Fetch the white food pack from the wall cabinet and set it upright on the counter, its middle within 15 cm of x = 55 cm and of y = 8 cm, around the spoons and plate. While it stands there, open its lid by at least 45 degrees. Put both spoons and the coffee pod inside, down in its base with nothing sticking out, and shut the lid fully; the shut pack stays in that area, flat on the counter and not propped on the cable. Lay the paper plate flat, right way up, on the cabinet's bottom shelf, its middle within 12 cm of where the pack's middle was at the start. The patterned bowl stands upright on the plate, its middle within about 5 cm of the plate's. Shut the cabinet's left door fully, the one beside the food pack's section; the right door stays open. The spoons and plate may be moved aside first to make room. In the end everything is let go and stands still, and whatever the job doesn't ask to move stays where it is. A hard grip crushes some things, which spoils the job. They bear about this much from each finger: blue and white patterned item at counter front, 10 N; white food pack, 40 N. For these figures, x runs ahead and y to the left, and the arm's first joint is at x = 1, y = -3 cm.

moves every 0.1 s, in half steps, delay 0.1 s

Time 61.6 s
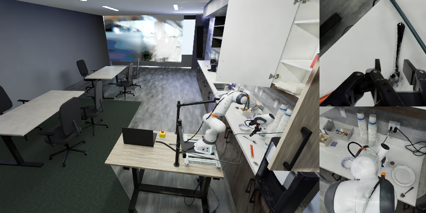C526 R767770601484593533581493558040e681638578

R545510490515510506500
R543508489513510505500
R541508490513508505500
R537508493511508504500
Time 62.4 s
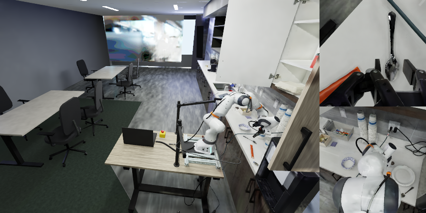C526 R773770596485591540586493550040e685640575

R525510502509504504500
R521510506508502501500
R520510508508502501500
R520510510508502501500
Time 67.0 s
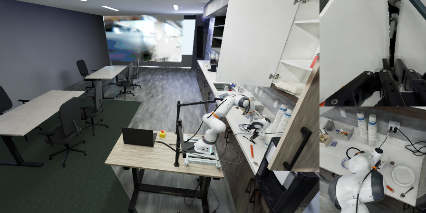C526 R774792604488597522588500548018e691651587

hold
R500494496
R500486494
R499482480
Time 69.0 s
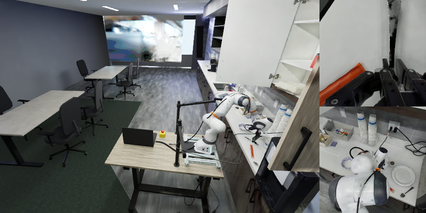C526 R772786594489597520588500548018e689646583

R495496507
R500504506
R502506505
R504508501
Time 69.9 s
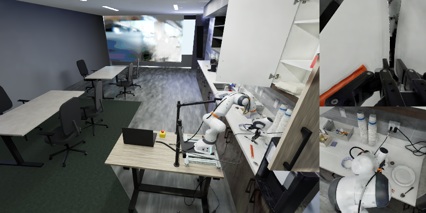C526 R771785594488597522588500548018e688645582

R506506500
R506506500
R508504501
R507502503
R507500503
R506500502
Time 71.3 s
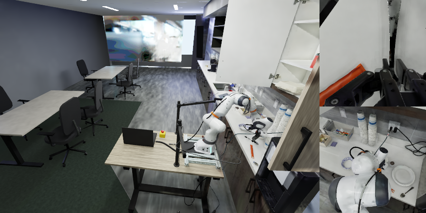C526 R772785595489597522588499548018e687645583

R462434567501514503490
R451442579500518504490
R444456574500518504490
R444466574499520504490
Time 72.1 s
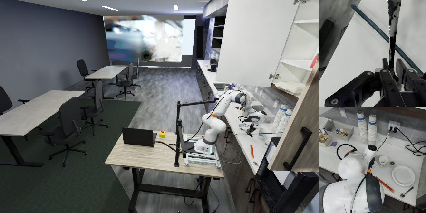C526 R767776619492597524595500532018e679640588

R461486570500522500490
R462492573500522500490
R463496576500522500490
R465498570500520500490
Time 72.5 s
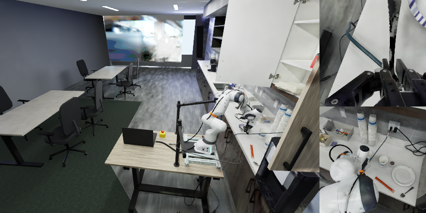C526 R764776632495597524598500522018e677640592

R468504573499520502490
R471512577499520502490
R476516570497518501490
R483534564498516499490
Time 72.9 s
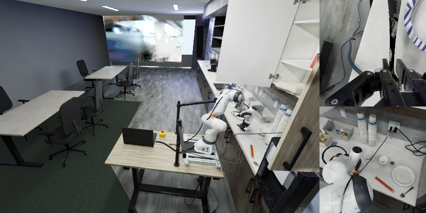C526 R759776644497597525599500513018e675641596

R489550558498516499490
R496570537498512499490
R501584520498508499490
R504574506
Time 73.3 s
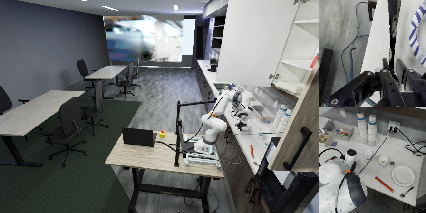C526 R757784651499597525600500507018e676645601

R506560500
R508532501
R508512501
R507498503
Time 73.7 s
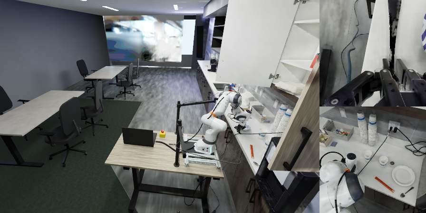C526 R757792651499597523600500505017e679649604

R500500500500500500490
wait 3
R498500499500500500521
R498500499500500500521
R498500499500500500521
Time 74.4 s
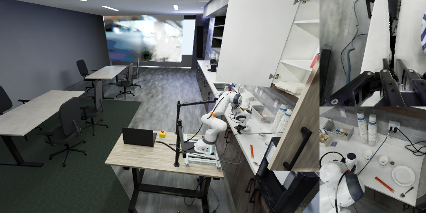C526 R757792651499597523600500505021e679650604

R498500499500500500512
hold
hold
hold
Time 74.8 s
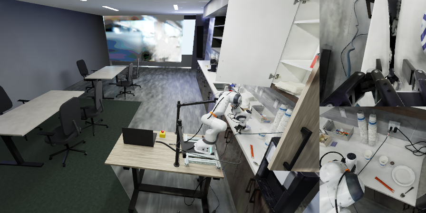C526 R757792651499597523600500505037e679649604

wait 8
R499480497
R499462497
R502430490498496499500
R502400484498494499500
R508374460492478499511
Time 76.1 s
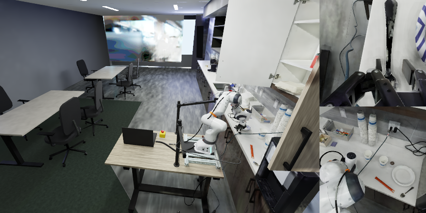C526 R760787651501597524600498506037e678647602

R508360438487466501511
R510354422485456500519
R511354414483450500510
R514358413483446500518
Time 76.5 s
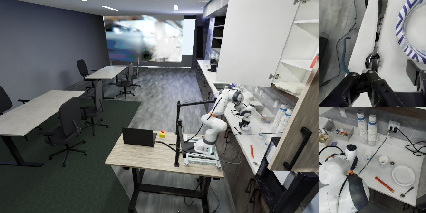C526 R764771645499598519598497520054e674640597

R516362412483444500509
R519364415482444497517
R524364415482444497509
R522366418480444496517
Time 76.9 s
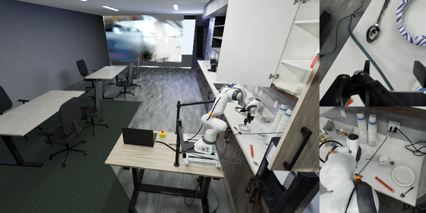C526 R768749632498599510588497548076e668632588

R521368422480444496509
R517372425478446495510
R515376426476446495500
R511380431475446492500
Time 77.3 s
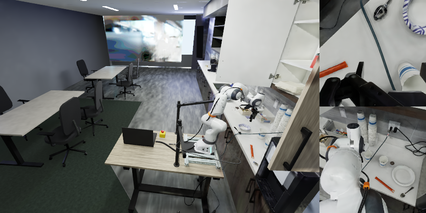C526 R772731623501600501572499569088e664628582

R508382432473448491500
R503384434473448491500
R499384437471450491500
R495384442471450491500
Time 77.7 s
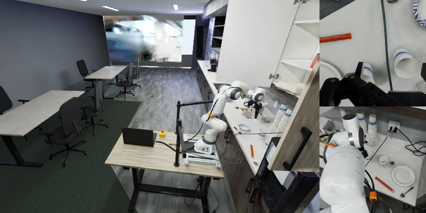C526 R774715615508599491552503585088e659624577

R492384445472450489500
R491386447472450489500
R490386444472450489500
R488388444470450490500
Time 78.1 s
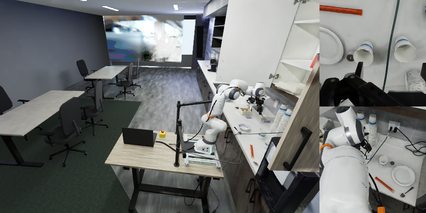C526 R775701610518597484533510594088e653622572

R489388442470450490500
R486390443470450488500
R487392441472450489500
R485394440472450489500
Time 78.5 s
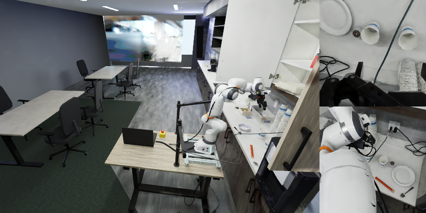C526 R776683603531592477508521597088e646619566

R483396439471450491500
R483398439470452490500
R485402440470452488500
R488404444470452488500
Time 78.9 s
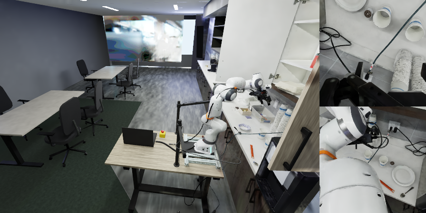C526 R776667597543587475486533593088e639618560

R490408444470452488500
R496410447469452485500
R498412447469452485500
R499416448469452485500
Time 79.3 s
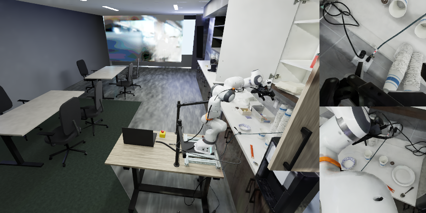C526 R776652591554580476468546583088e633618554

R502420447469452485500
R504422448467452485500
R505426446467454485500
R506430448466454484500
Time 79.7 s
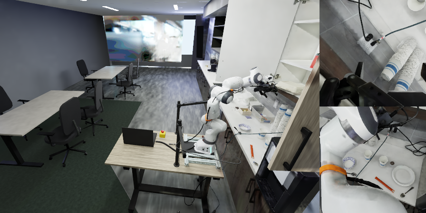C526 R776639587566573480455560566088e628619548

R506432448466454484500
R507434451465454486500
R506436453465456486500
R507436455465456486500
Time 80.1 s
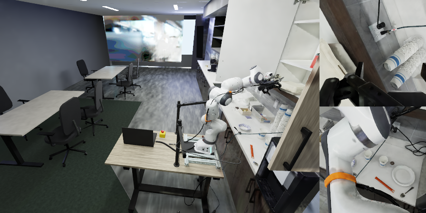C526 R778628581575564485447572545088e624620543

R508436458467454485500
R508436460467454485500
R508438460467454485500
R508438460467454487500
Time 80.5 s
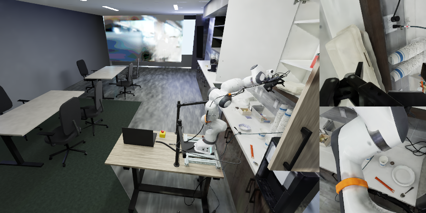C526 R779617577583556494446582521088e621622538

R509436463467454487500
R509456471476468490500
R507474481485480494500
R508490490492490499500
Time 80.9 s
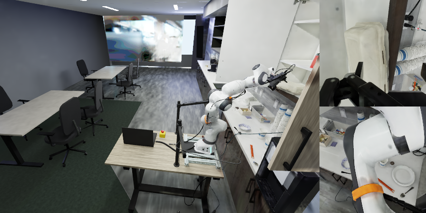C526 R779610573586550501450586502088e621623532

R510498496496494500500
R512500496
R511500494
R510500491
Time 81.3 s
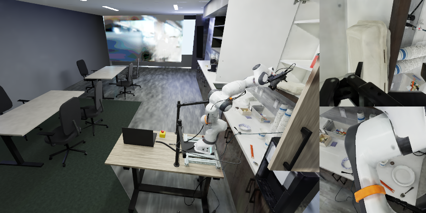C526 R779610573586550503450587499088e621624531

R507498492
R506496496
R502496501
hold
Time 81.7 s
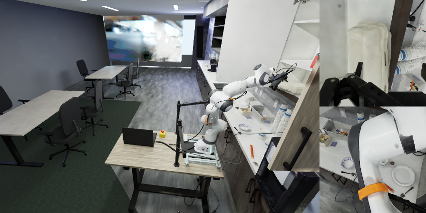C526 R780609572586550503450587498088e622624530

hold
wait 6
R515504506
R531508515
R556516527498498499500
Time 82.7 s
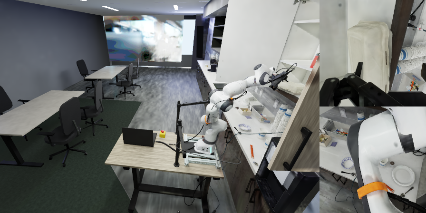C526 R781610573586551503449586498087e624623532

R578518536
R573516532
R574514525
R569510517
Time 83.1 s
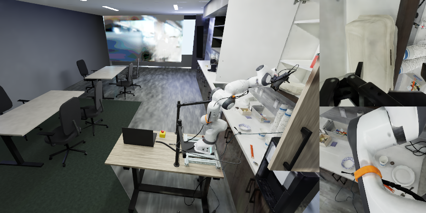C526 R789613577586551504449586498087e629622536

R552504510
R548504504
R542502504
R538502502
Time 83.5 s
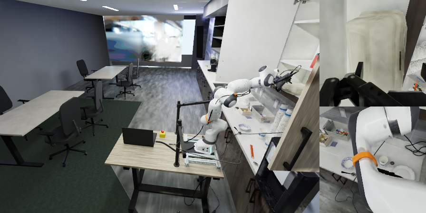C526 R796615579586551504449586498087e634620541

R532502502
R521500502
R513498501
R508498501501496498460
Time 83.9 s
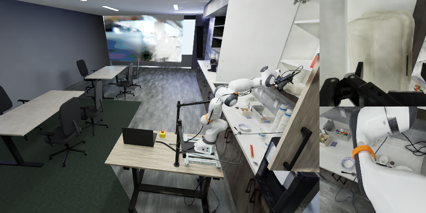C526 R800616579586551503449586497087e637620544

R504498500501496498460
R504498500501498498460
R503500499500498500460
R502500501500498500460
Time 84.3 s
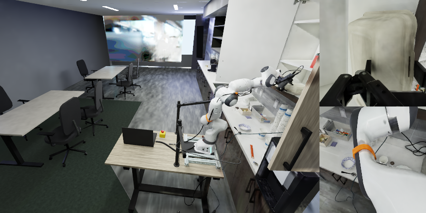C526 R801615579587550504450587497059e638620544

R501504503500498500460
R499504502500498500460
R499504502500500500460
R499504502
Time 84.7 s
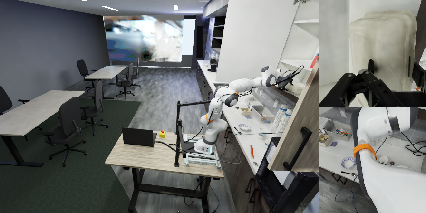C526 R801615579587550504450587497057e638620544

R499504502
R497504501
R497504501
R493490501
R488474502
R489474500
R489476500
R491482496
R491486496
R491486494
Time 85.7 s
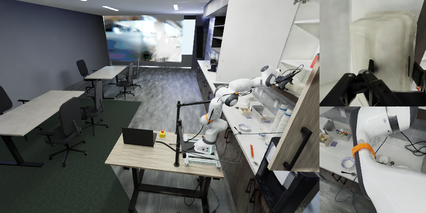C526 R801613580587549505451587497057e638620544

R491486494
R491488496
R493492497
R494496498
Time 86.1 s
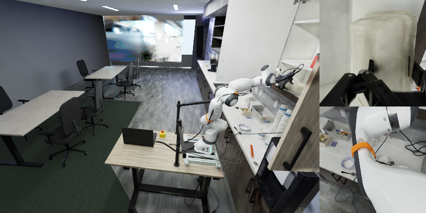C526 R800612579587550504450587497057e638620544

hold
hold
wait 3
R477500504500502500490
R454496507500506500490
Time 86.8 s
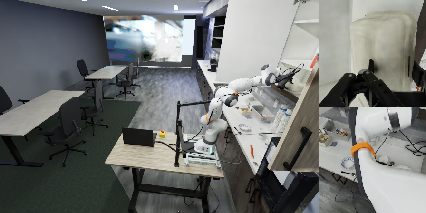C526 R799611579586550504450587497057e636620543

R428492514500508500490
R409492513501512498490
R409494511501512496490
R404498509502514494490
